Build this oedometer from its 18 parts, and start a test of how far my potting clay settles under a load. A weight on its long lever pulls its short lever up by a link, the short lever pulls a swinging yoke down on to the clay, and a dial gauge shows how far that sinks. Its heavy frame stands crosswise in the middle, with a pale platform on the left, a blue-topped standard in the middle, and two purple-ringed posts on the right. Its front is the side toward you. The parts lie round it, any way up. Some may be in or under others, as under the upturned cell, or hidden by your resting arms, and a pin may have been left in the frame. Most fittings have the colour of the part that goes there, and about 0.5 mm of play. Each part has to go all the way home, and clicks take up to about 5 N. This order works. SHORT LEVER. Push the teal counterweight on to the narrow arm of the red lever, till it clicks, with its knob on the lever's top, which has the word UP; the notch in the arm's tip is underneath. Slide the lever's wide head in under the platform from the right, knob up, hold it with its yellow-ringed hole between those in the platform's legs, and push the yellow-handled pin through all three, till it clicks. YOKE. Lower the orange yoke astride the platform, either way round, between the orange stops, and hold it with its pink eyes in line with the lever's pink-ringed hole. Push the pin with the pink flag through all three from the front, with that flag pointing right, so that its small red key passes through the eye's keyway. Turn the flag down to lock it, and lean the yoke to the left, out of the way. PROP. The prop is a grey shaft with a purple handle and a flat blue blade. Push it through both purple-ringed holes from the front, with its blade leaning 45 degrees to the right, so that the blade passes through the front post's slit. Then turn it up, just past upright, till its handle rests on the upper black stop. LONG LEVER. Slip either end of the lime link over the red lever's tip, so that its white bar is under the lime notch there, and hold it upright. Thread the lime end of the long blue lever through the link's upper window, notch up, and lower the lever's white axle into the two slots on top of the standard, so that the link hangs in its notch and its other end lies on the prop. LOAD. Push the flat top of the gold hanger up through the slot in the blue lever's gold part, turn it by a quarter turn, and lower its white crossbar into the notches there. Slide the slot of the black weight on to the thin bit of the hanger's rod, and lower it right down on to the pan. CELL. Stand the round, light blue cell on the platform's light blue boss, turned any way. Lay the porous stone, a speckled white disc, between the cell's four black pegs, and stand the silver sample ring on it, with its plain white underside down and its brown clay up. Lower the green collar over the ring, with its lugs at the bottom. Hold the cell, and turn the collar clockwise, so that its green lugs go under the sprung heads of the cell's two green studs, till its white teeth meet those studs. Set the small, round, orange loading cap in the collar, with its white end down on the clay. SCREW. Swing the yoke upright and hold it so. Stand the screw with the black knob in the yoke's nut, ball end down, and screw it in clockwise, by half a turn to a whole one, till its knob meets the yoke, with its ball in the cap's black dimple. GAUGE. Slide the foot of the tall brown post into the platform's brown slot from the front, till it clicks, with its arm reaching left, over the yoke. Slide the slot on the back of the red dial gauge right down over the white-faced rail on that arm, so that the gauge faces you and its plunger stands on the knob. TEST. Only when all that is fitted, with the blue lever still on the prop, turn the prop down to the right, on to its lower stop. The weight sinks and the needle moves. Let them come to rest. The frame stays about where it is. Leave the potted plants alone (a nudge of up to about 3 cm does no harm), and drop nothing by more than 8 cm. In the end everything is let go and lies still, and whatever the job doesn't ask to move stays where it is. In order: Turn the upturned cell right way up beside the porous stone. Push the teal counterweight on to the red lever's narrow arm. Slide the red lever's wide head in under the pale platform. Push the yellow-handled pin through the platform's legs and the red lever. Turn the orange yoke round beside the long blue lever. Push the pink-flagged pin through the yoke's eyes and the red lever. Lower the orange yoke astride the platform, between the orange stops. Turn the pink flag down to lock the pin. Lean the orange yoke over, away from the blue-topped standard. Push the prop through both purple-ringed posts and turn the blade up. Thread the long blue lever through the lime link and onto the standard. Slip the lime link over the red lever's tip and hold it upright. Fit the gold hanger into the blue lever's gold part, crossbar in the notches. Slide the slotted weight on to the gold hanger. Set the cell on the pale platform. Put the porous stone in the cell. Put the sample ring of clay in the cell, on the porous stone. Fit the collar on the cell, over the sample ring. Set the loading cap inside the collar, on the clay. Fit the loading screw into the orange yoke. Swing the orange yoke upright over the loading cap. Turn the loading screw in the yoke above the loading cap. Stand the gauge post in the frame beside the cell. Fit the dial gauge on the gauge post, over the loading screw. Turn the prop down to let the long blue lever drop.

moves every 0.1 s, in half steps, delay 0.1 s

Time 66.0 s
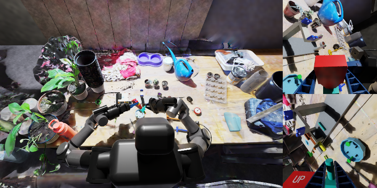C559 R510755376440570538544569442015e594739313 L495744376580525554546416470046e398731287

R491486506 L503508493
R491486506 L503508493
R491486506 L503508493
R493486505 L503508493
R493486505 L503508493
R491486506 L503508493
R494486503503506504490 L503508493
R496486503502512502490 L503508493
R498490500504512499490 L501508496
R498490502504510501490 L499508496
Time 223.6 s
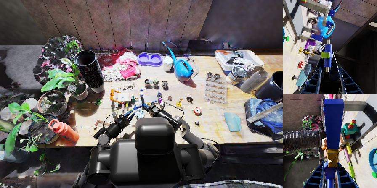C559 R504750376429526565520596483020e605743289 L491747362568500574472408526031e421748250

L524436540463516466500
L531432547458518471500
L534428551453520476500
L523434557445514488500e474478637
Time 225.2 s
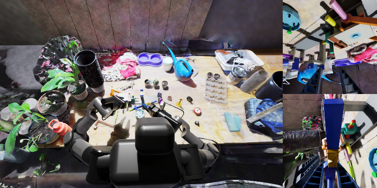C559 R504750376429526565520596483020e605743289 L472749385536577553417500556031e405727306

L438582461460458514500
L438580452464458515500
L435580447464458517500e491482504
L449584434472468513500e479484488
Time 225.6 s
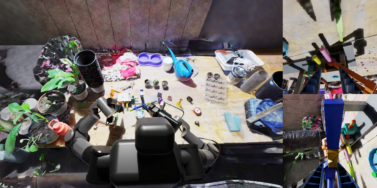C559 R504750376429526565520596483020e605743289 L458766376513592536404504526031e406728307

L458586426480476514500
L482554448489488506500
L497518482
hold
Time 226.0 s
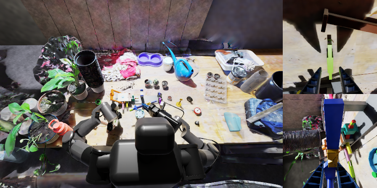C559 R504750376429526565520596483020e605743289 L452779365502597526401499512031e403728304

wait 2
L499514506
L498530513
L499532506
L500526502e496492501
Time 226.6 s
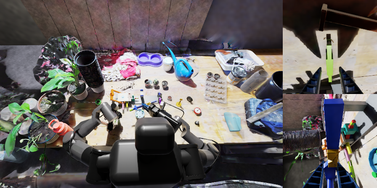C559 R504750376429526565520596483020e605743289 L451783367503596527401500511031e403728303

L502520502e494488503
L497514505
L499506504500500500469
L498502502500500500469
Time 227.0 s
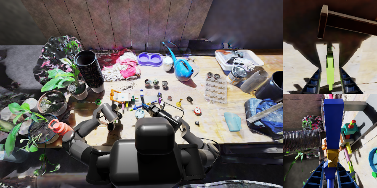C559 R504750376429526565520596483020e605743289 L452786367503597526401500511024e403728303

L500500500500502500483
L500500500500502500489
L498500500500500500489
L498500500500500500489
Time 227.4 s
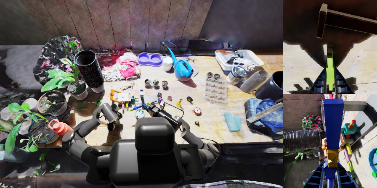C559 R504750376429526565520596483020e605743289 L452786367503596526401500512012e403728303

L500496500
L500490500
L498474500
L500460502
L501450504
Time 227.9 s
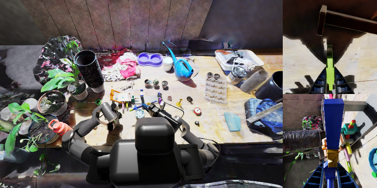C559 R504750376429526565520596483020e605743289 L452784367503597525401500512012e402726304

L501444504
L501464504e491470516
L501486504e493478507
hold
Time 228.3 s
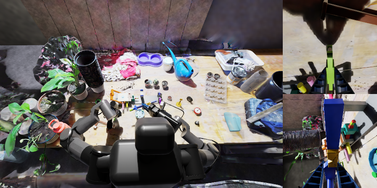C559 R504750376429526565520596483020e605743289 L451776367503597526401500512012e401722307

hold
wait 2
R515468528509506494490 L502472502504520511490
R533436557516512487490 L503448504508542523490
R540418572520514486490 L514442512511548526490
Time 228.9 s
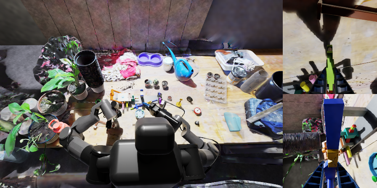C559 R507747380432527568523596485020e604743291 L452772367500596527403494522012e401719309

R540424576520514488490 L521450514509548529490e508438545
R548466585520516486490 L536468520509548529490e520442553
R553504590519516484490 L542482527510548531490
R548538585516516485490 L551494525510548531490
